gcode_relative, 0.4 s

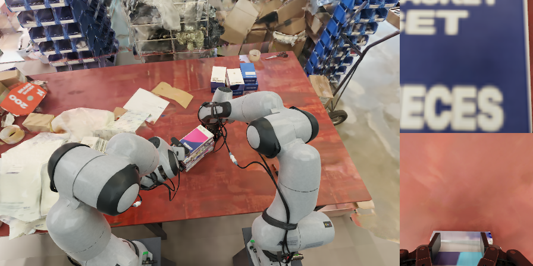R 568 -105 33, -18 23 -96, -77 -63 -1, 60. L 414 75 37, 17 -22 -96, -77 -64 1, 58. Camera -97 -13 1090, 56 -4 -83, -10 -100 -2

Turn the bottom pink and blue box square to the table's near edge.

T1 G91 G1 X12.3 Y-18.3 Z-23.0 A0.5 B0.0 C-1.2 S59.3
T2 G91 G1 X-1.9 Y11.7 Z-32.8 A-0.3 B-0.3 C-1.4 S58.3
